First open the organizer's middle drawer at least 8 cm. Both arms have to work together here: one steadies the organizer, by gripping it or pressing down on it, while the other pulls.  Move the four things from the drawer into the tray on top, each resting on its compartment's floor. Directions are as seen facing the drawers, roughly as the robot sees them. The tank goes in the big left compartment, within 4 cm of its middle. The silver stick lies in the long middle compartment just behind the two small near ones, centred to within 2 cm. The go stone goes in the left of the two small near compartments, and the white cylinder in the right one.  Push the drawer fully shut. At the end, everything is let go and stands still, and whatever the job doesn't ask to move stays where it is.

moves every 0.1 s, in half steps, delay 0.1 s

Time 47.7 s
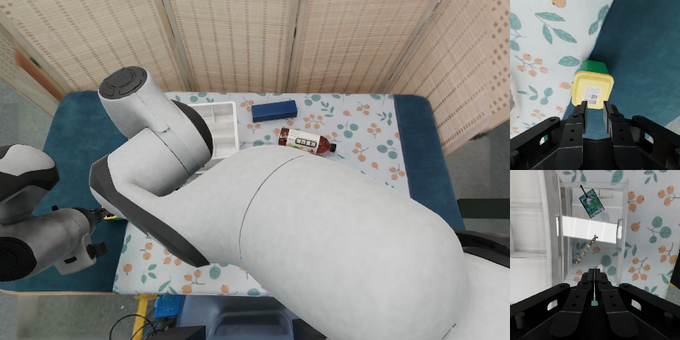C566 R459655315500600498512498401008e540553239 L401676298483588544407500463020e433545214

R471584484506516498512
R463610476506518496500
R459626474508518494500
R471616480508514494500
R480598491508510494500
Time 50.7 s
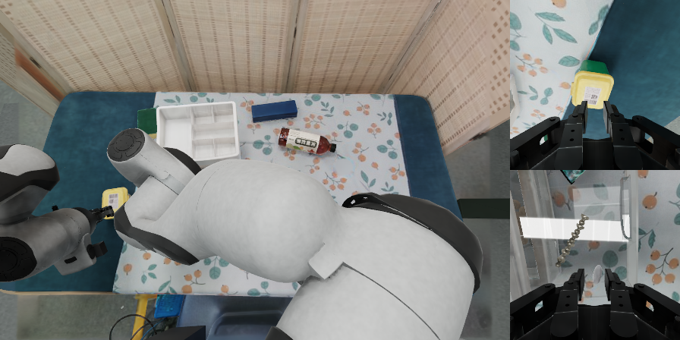C566 R450686311502600502502502400025e529562249 L401676298483588544407500463020e433545214

R500524496498494502500
R500518496
R502512496
R502508498
R502508498
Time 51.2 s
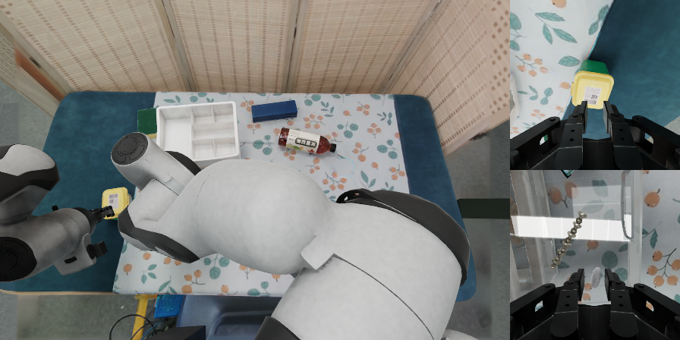C566 R449689311501600502502502400025e529563250 L401676298483588544407500463020e433545214

R504508498
R504508498498496500475
R504508498498496500475
R502506498498498500476
R502504498498498500490
R502504496498500500491
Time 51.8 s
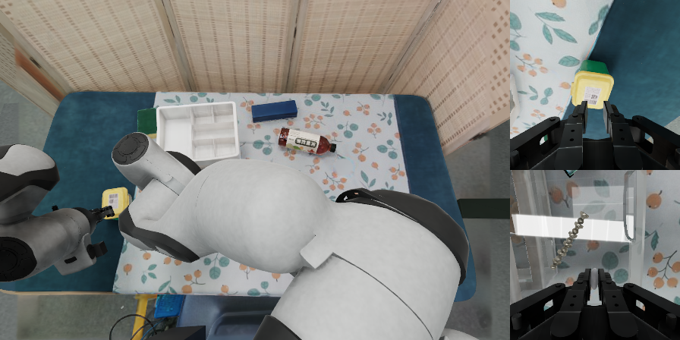C566 R449689311501600502504501400009e529563250 L401676298483588544407500463020e433545214

R502504496498500500491
R502504496498500500491
R502504496
R502504496
R502504496
R502504496
R502494496
R504486496
R508462494
R514438493
R528402494502502500491
R538366494508500502491
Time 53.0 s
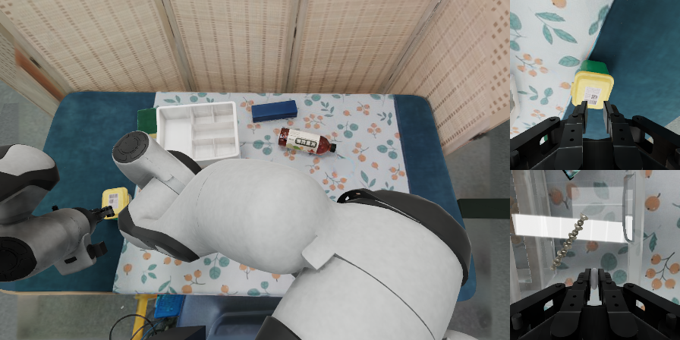C566 R450687311502600500505500400009e530561248 L401676298483588544407501463020e433545214

R548338505516498503491
R555322511524498503491
R564336536528498502491
R567356556528496502491
R572390582528496500491
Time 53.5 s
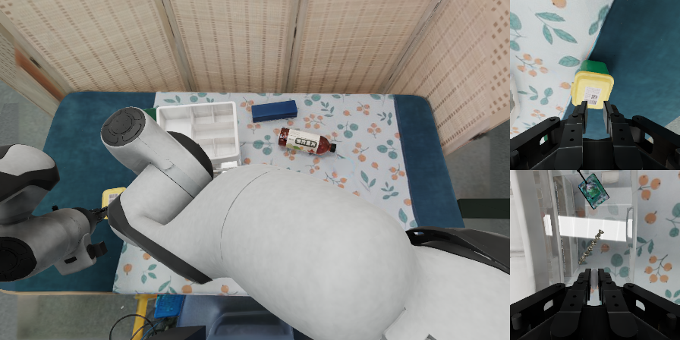C566 R456664315499599511506511401009e538553239 L401676298483588544407501463020e433545214

R573416602528496500491
R564440608528496500491
R554450607526496499491
R536470578520496499491
R517484553516498499491
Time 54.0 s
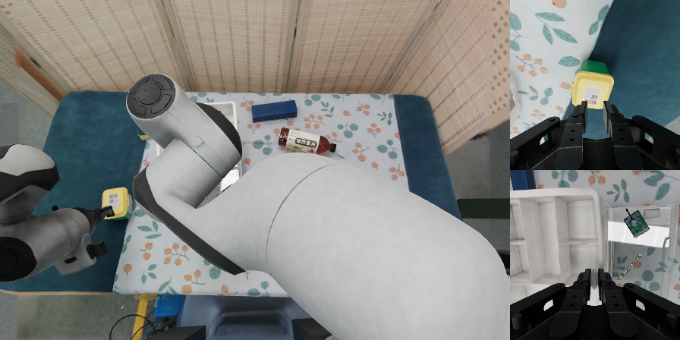C566 R469653333498597524508525403009e543550235 L401676298483588544407501463020e433545214

R500488530512498501491
R493490518508498500491
R493486514506498500491
R495482512506500498491
R495478512508500498491
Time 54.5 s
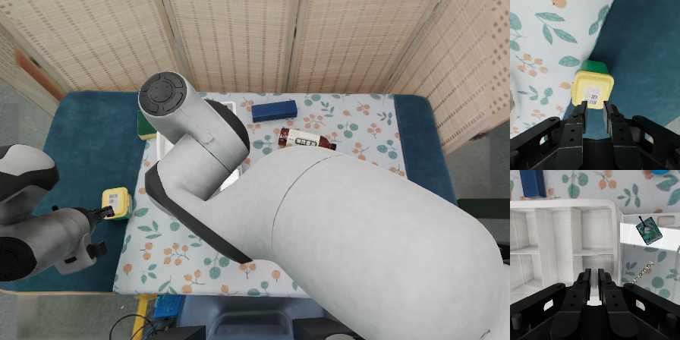C566 R471654336498596527509527404009e543551236 L401676298483588544407501463020e433545214

R495478512508500498491
R495478510506500500491
R496480508
R498486504
R500492500
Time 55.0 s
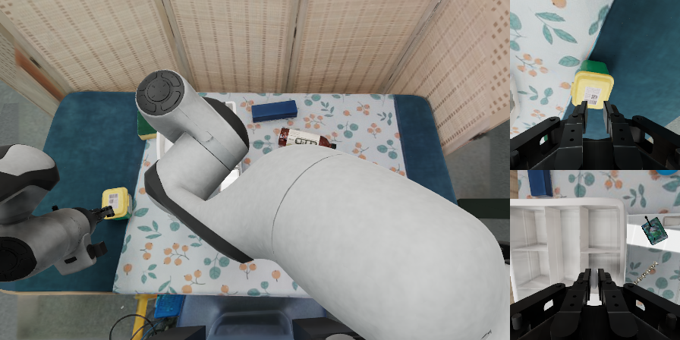C566 R470652338498595530510530405009e543551236 L401676298483588544407501463020e433545214

R502496496
R502500494
R502500494
R504500494
R504502494
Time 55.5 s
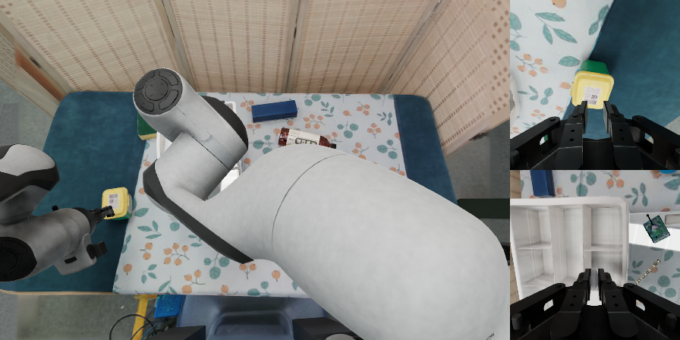C566 R469651338497595530509530405009e543551236 L401676298483588544407501463020e433545214

R504502496
R504502496
R504502496
R502500498
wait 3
R504512498
R504522500
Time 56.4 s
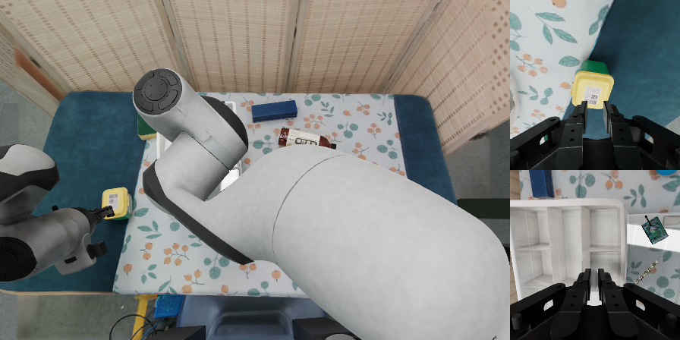C566 R470651338498595530510530405009e544551236 L401676298483588544407501463020e433545214

R504530502
R500532504
R496528508
R491524510
R491522514
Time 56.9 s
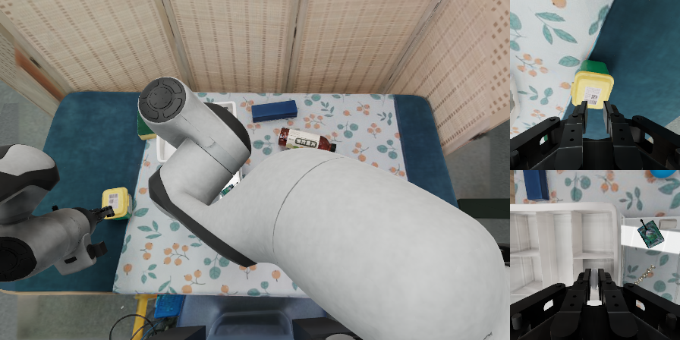C566 R472654336499596529510529405009e544551236 L401676298483588544407501463020e433545214

R489520515
R489518515
R489516515
R489514515500500502514
R489512515502500502505
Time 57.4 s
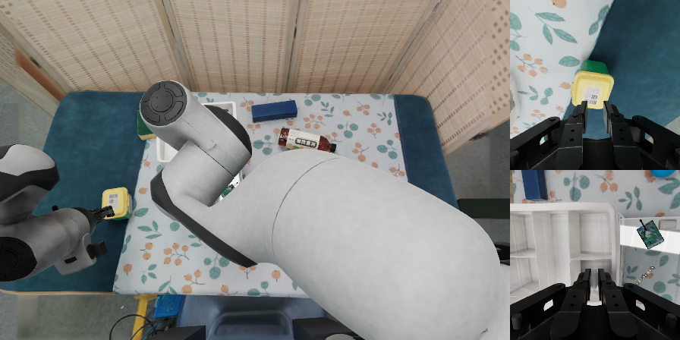C566 R472655336499596529510529405009e544551236 L401676298483588544407501463020e433545214

R489510515502500502505
R489510515
R491490512
R494468508
R503462474494490496500
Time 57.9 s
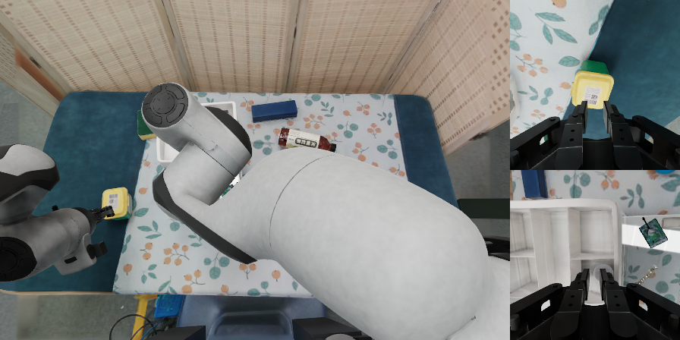C566 R471657337498595530509530405014e543551237 L401676298483588544407501463020e433545214

R515464437489478489500
R532486390481460481500
R542504354475448479500
R548544352471442474500
R551576367471440474500
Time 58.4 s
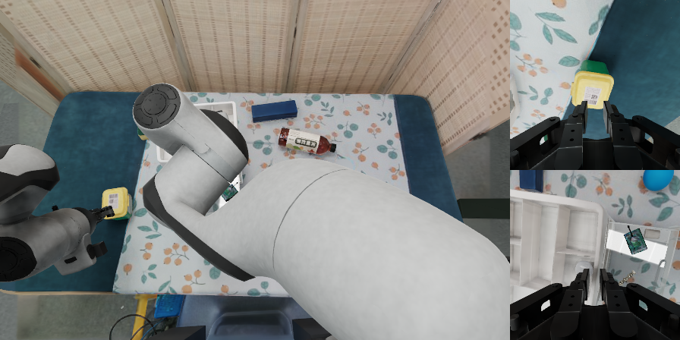C566 R473656327502597523529522407014e544550234 L401676298483588544407501463020e433545214

R543602402471444474531
R532618434471446478531
R518610467477460485530
R506598492485470489519
R497574510492482494507
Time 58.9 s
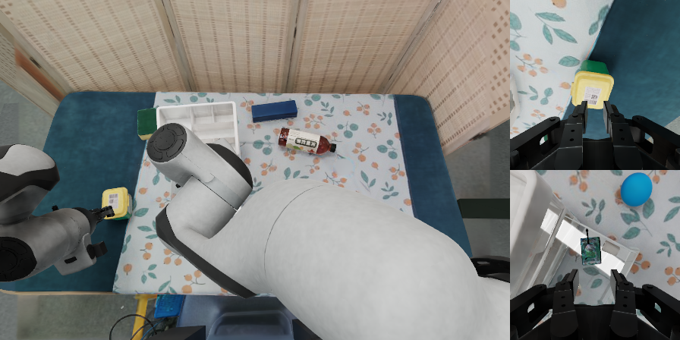C566 R480674313512599511558502418041e543550234 L401676298483588544407501463020e433545214

R495554520496488498500
R493526520496492498500
R495506516498494500500
R495494510498494500500
R496490506500494500500
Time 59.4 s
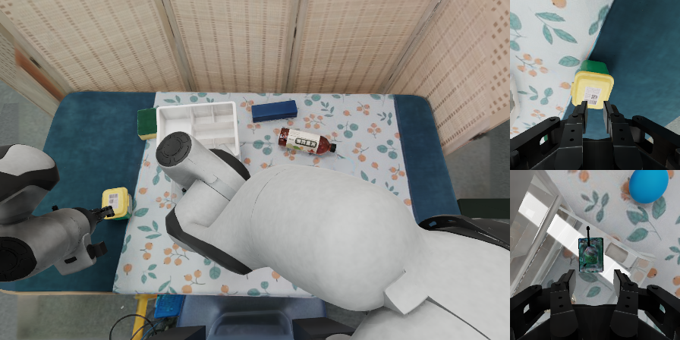C566 R480684315513599509561499421045e540554242 L401676298483588544407501463020e433545214

R498490504500494498500
R498492502500494498500
R500492502
R500494500
R502496498
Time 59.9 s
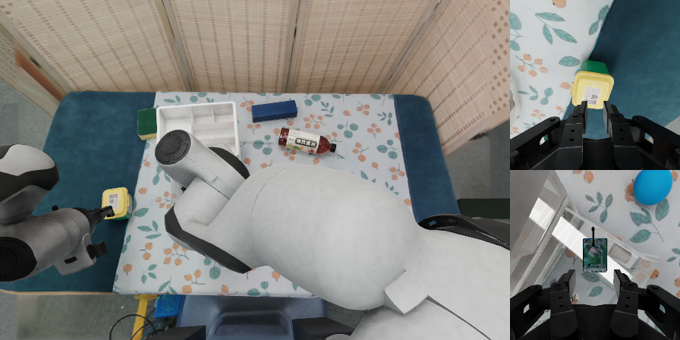C566 R479684316512599509563500422045e540554242 L401676298483588544407501463020e433545214

R502498496
R502498496
R502498498
hold
hold
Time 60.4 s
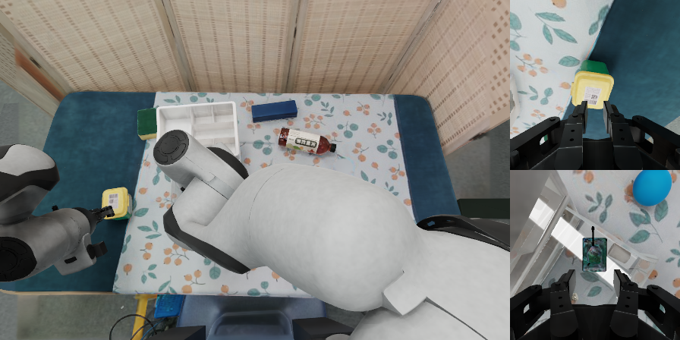C566 R479683315513599509563499422045e540554242 L401676298483588544407501463020e433545214

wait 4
R502510498
R504520498
R504532498
R504542498
R500544498
R496542498
R494538498
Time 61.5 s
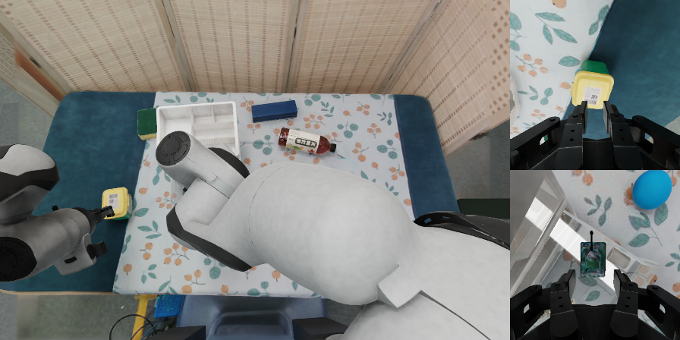C566 R481686316514599509564498423045e539555243 L401676298483588544407501463020e433545214

R494532498
R494526500
R494520500
R494518500
R492518500
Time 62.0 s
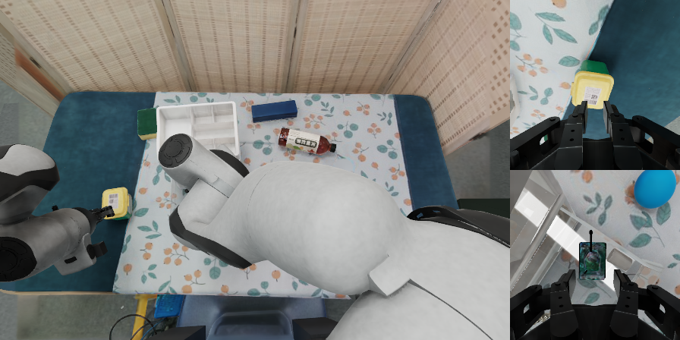C566 R481688316514599509564497423045e539556244 L401676298483588544407501463020e433545214

R492518498
R494518498
R498514496498502502460
R500508498498500502460
R502502500498500502460
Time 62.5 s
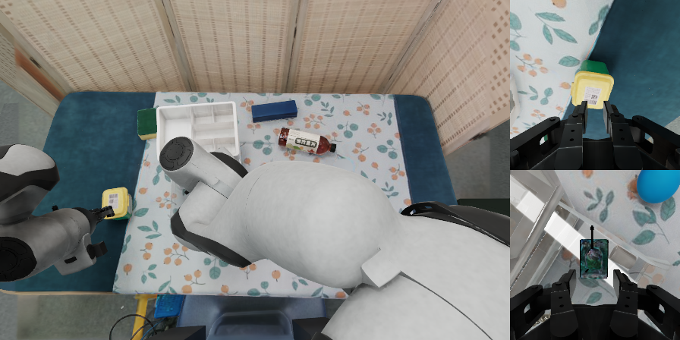C566 R480690316513599509563498423038e538556246 L401676298483588544407501463020e433545214

R500498500500500502468
R500498498498500500468
R500498498498500500468
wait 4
R498490498
R496482498
R492458496
R490436493
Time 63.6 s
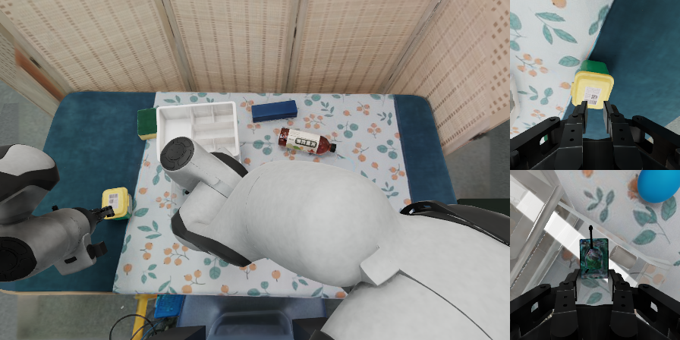C566 R480690315513599508563498422032e538556244 L401676298483588544407501463020e433545214

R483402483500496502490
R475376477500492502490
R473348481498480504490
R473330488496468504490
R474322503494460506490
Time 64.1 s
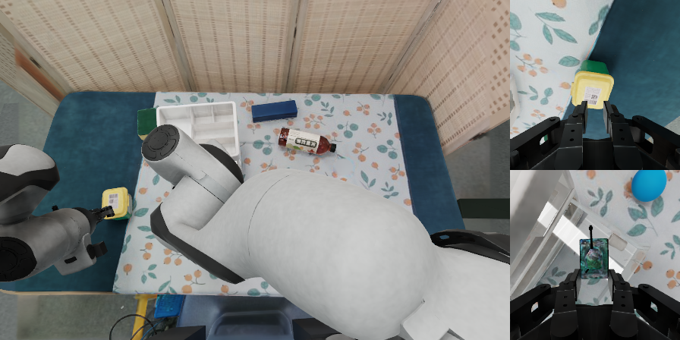C566 R475674313512599508567498425031e541552238 L401676298483588544407501463020e433545214

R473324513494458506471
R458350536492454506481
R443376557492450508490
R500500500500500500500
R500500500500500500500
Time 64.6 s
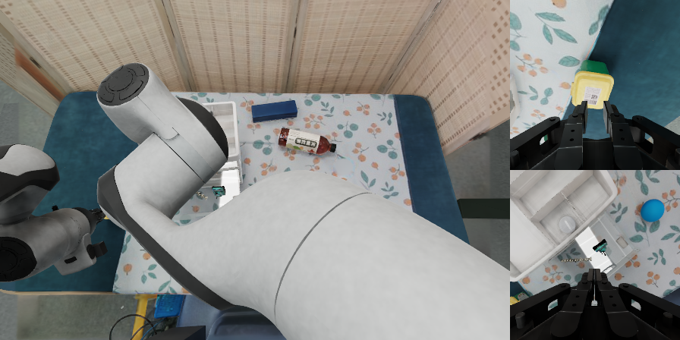C566 R469645317506599508584499445001e545548228 L401676298483588544407501463020e433545214

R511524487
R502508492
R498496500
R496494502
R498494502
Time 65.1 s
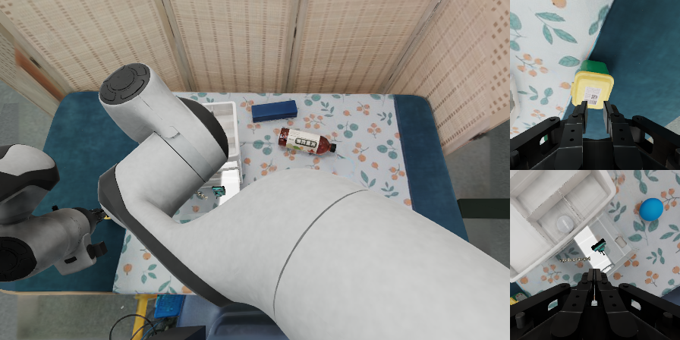C566 R470647315507600507583498444001e545548229 L401676298483588544407501463020e433545214

R502508500510490499540
R506520498516480497540
R516542493528464494540
R527556487535454490534
R535564480541446486523
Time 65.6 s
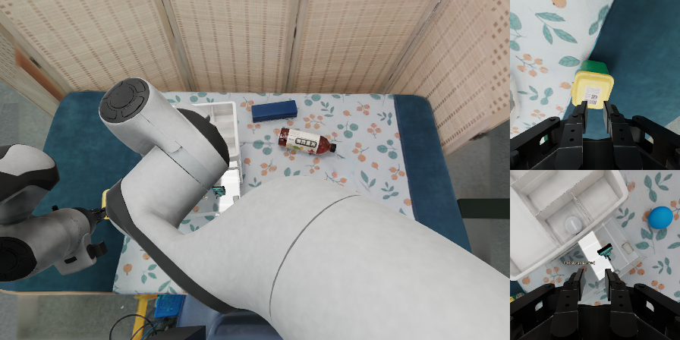C566 R469651317506599516588502453031e545548228 L401676298483588544407501463020e433545214

R539564474543444486511
R540562472543442486500
R538560472543444488500
R535560482537452490500
R533560490532460494500
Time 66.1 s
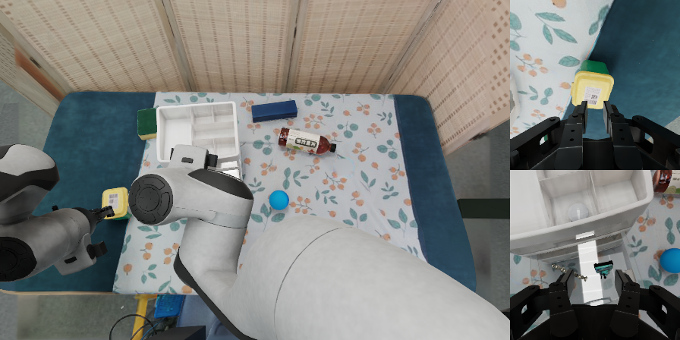C566 R473665314503590544599502489048e546547226 L401676298483588544407501463020e433545214

R526552501524472497500
R515548511516480499500
R505534512508488500500
R499522512504494502500
R495510512
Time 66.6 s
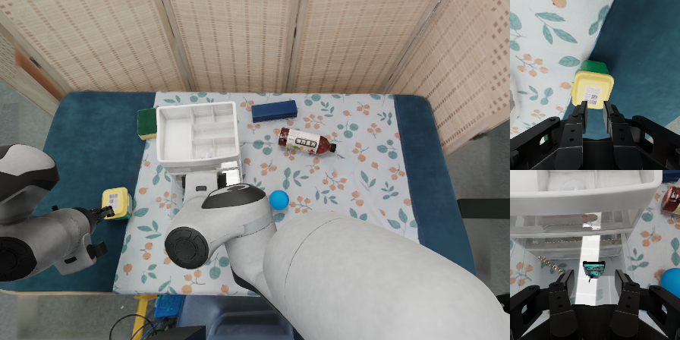C566 R477673312497583555600499506048e547548228 L401676298483588544407501463020e433545214

R493502514
R493500514
R495500514
R495502512
R495504510
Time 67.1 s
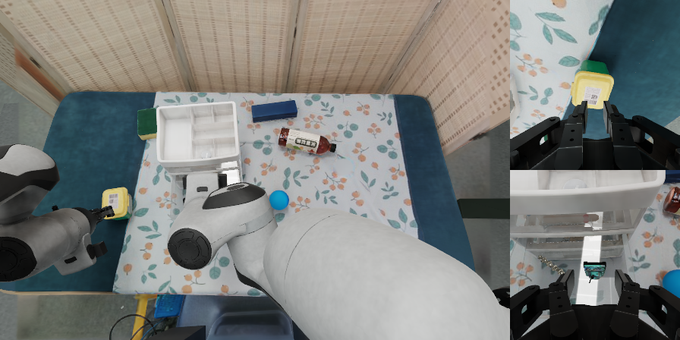C566 R477674313496583556600500506048e546548229 L401676298483588544407501463020e433545214

R496506506
R498504502
hold
hold
hold
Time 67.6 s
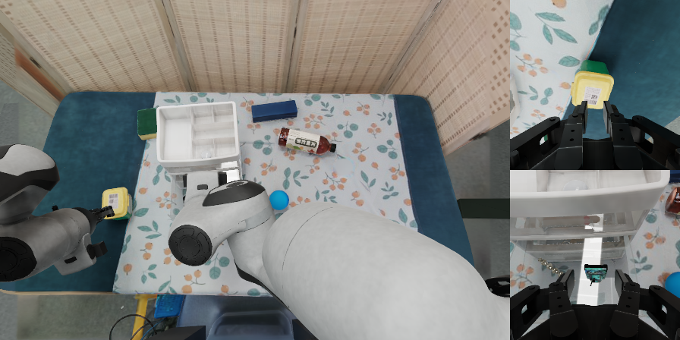C566 R477674314496583556600501506048e546548231 L401676298483588544407501463020e433545214

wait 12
R502512504
R504528508498500498500
R503544516
R501558522
R494570528
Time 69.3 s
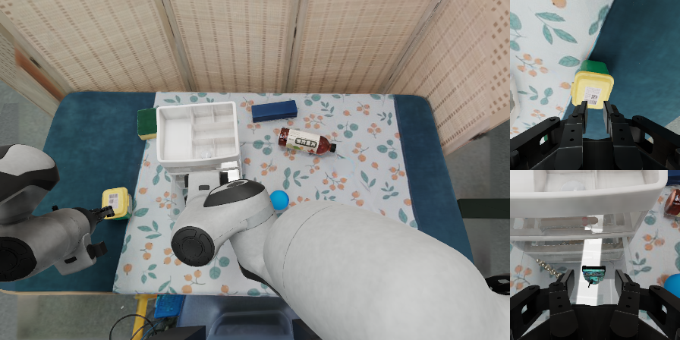C566 R478675315496582557600500507048e546549232 L401676298483588544407501463020e433545214

R490574534
R486566531
R485558527
R485544521
R487534517
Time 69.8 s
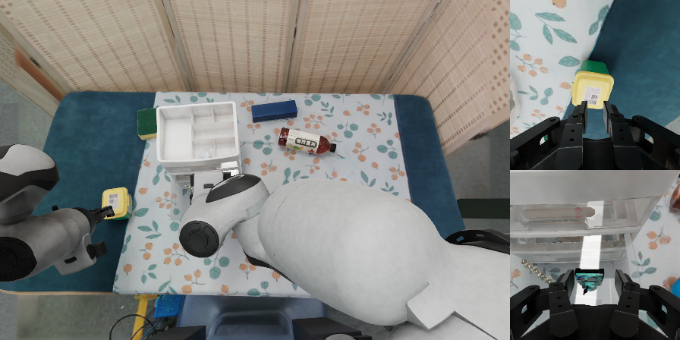C566 R478684318496583556600500507048e543552239 L401676298483588544407501463020e433545214

R489524513
R491518512
R491516510
R494516508
R494516508498502500460
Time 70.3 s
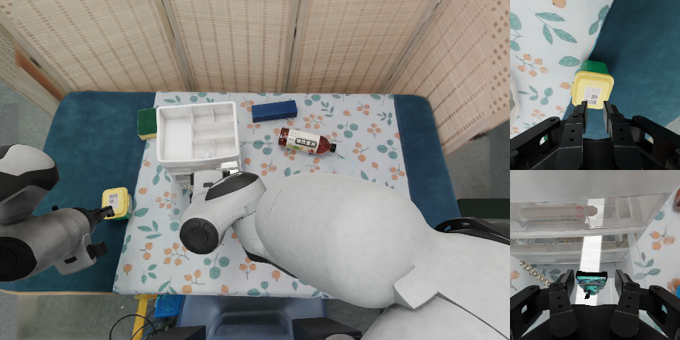C566 R478685319496583556600500507048e542553242 L401676298483588544407501463020e433545214

R494518508498502500460
R494516508498502500460
R496514506500502500467
R496514500498500500468
R496514494498500500468
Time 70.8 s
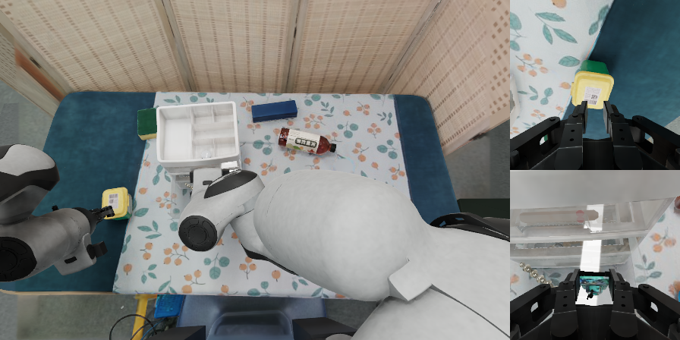C566 R477686321496582557600500506032e542554243 L401676298483588544407501463020e433545214

R496514492
R499514490
R499514490
R499514490
R499506488
R499496486494500500490
R499476476486504499490
R500456468478506499490
R500428460472510500490
R504402456470512500490
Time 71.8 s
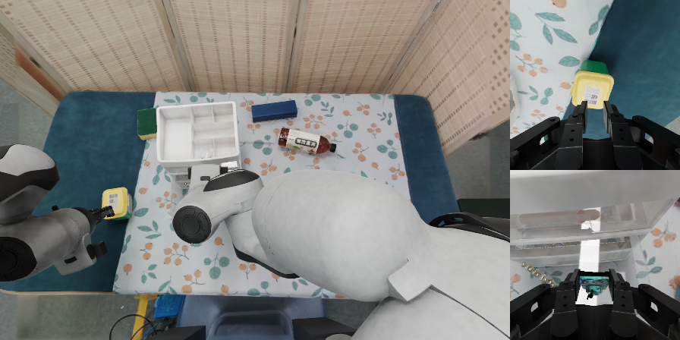C566 R475684320499588548600501501032e542553241 L401676298483588544407501463020e433545214

R512382459470526504490
R522398461478524501490
R518390461474534505490
R512388463468542506490
R504378470461550510490
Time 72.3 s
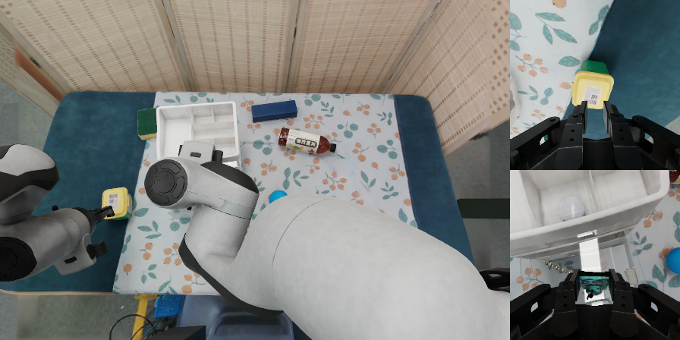C566 R474667315503595530598503480032e545549230 L401676298483588544407501463020e433545214

R489380489459554516490
R478388501459556522490
R467410518456554528490
R462430532456556532490
R451454549456556538490
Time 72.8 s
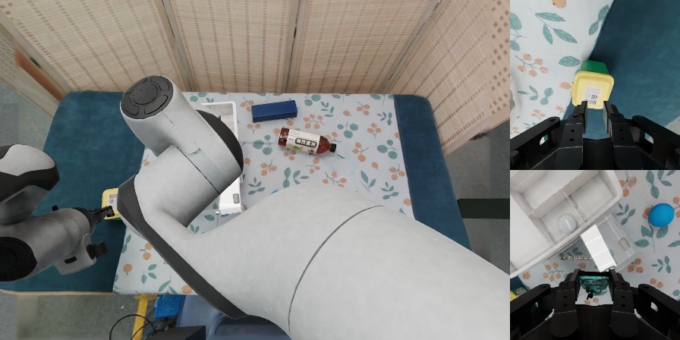C566 R471647317498600506583505445032e547548229 L401676298483588544407501463020e433545214

R443470563456556542490
R434484575457556546490
R430490580459556546490
R425490584461554548490
R423486584461554548490
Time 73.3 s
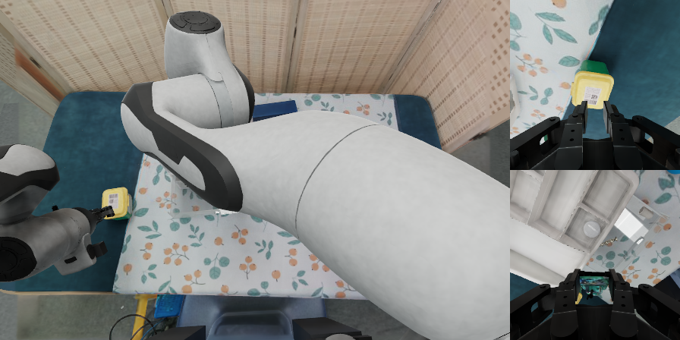C566 R463645332471595489555507417032e545553242 L401676298483588544407501463020e433545214

R425492582465550546490
R428498580470546544490
R439514561480532533490
R450526543487518523490
R459526524493508516490
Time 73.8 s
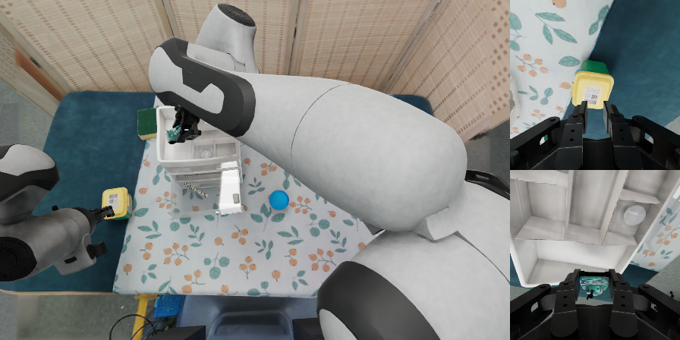C566 R455649345451585484531501405032e544561255 L401676298483588544407501463020e433545214

R463520514497504512490
R468500506499502512490
R472484500499502510490
R476472499501500510490
R478468497501500510490
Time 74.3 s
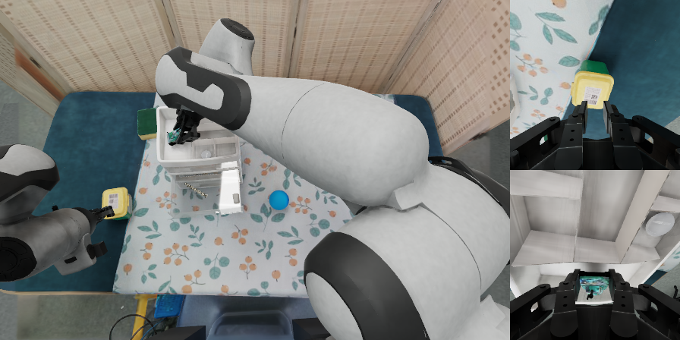C566 R453657348448584483529499404032e543566261 L401676298483588544407501463020e433545214

R480468497501502510490
R482472495501500510490
R486476493502500508490
R494482494
R500488494
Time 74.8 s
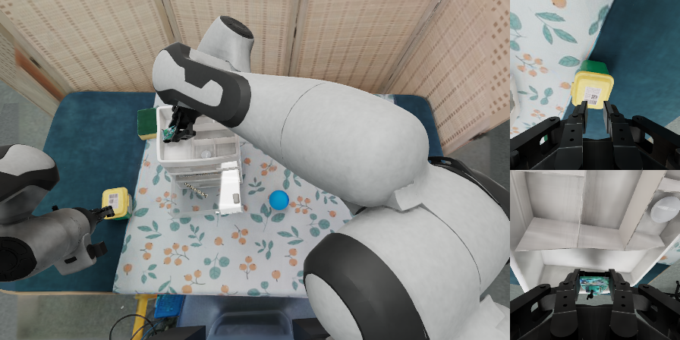C566 R450654348445582484528499404032e543566261 L401676298483588544407501463020e433545214

R504494496
R506500494
R506504494
R506506494
R506506494
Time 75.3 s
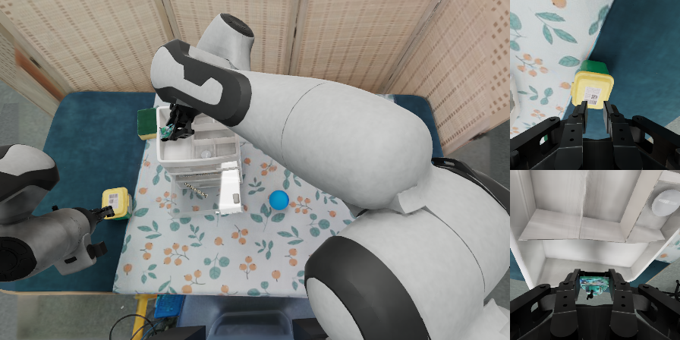C566 R449652348444581484529501404032e543565260 L401676298483588544407501463020e433545214

R506502496
R506500498
R504498500
R504498502
hold
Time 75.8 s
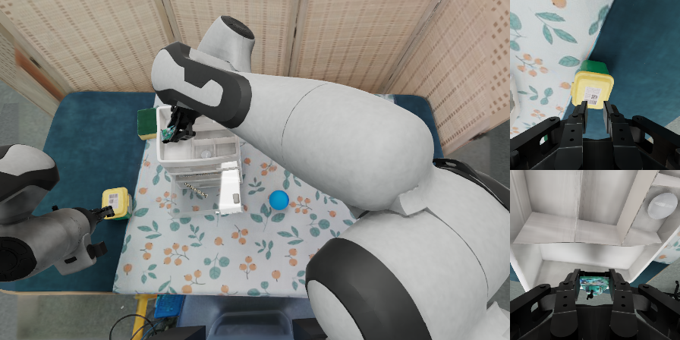C566 R450653347445582484529501404032e543565260 L401676298483588544407501463020e433545214

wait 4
R496504500
R492504502
R492512502
R490520501
R490532501
R490540503
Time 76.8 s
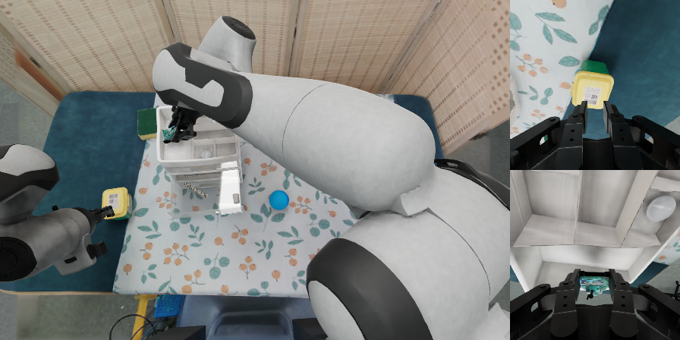C566 R451654347445582484529501404032e543565260 L401676298483588544407501463020e433545214

R488538505
R488532505
R486524505
R486518505
R486514505
